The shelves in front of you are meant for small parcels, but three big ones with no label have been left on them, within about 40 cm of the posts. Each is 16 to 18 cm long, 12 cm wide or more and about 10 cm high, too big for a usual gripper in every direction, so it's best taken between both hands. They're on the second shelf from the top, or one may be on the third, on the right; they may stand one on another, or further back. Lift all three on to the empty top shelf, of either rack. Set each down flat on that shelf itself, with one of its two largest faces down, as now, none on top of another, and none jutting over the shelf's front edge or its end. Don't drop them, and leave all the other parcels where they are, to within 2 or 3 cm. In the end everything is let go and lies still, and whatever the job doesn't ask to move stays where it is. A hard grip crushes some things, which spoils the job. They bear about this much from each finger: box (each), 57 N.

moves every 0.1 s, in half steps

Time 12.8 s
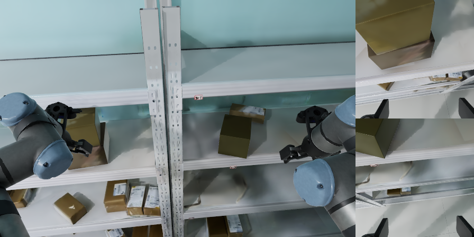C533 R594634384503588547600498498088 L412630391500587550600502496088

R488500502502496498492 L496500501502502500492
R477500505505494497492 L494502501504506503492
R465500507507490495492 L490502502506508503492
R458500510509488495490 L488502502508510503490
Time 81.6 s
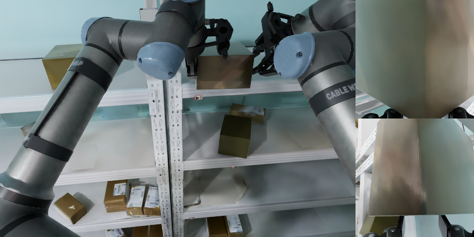C533 R554565418456568558499435576048 L511566415510575566502566425047

R504504549500492502500 L520500544500496500500
R504504549498492502500 L518502541
R505504547498492502500 L518502541498496500500
R505504547498494502500 L518502541
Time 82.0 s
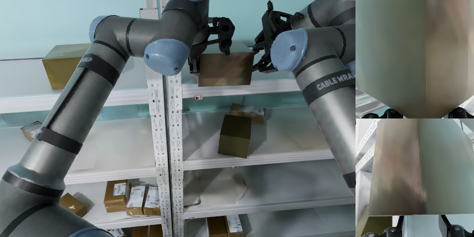C533 R555565423454568557497435576048 L512566420509575566503566425047

R505504547500494502500 L520502542498496498500
R505504547500494500500 L520502542
R504504549500494500500 L520502542500496498500
R504504549500494500500 L518502541
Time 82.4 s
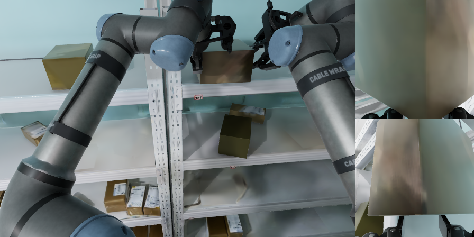C533 R556566429454568556496435576048 L514566425508575566504566425047

R504504549500492502500 L518502541
R503506547498492502500 L518502541500496498500
R505506547498492502500 L520502542
R505504547498494502500 L520502542
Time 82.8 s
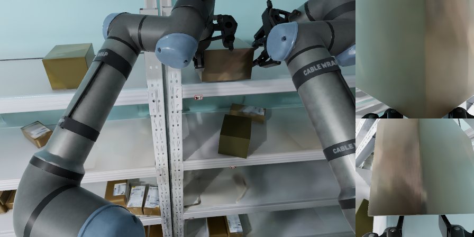C533 R558566435452568555494435576048 L515567430507575566506566425047

R505504547500494502500 L520502544500496498500
R505504547500494502500 L520502544
R504504549500494502500 L520502544500496500500
R504504549500494500500 L520502544
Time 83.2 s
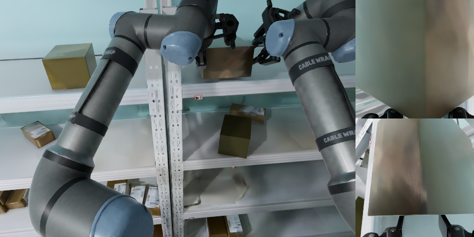C533 R559566441451568554493435576048 L517567435505575566507566425047

R504504549500492500500 L518504541500496500500
R505506547500492500500 L518504541
R503506547500492502500 L518504541500496498500
R503506547500494502500 L518504541
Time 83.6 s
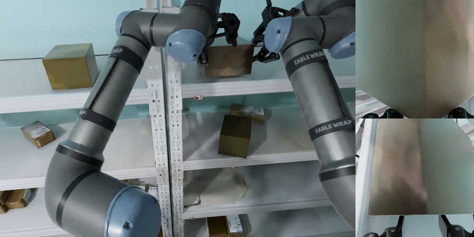C533 R561566447450568553491435575048 L518567440504575566508566425047

R503506545498494502500 L518504539500496498500
R501506535 L515504531
R501508533 L516506529
R499510530 L514508526
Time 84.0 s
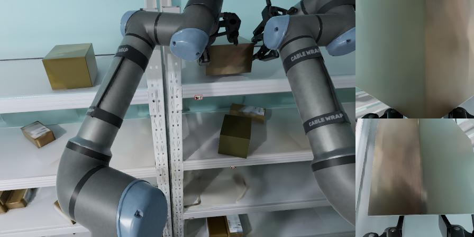C533 R562567451450569553491435576048 L519568445503575567510566426047

R500510528500496502500 L514510525500498498500
R498512526 L513512522
R499514522 L513512520
R497516518 L512516516
